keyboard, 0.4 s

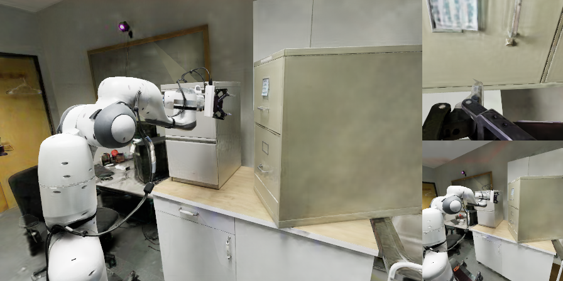R 108 86 1048, 93 15 34, -13 99 -6, 88. Camera 640, -1 24 97, 100 5 0

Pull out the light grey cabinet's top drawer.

> a46 r9 w31 k1 q10 j2
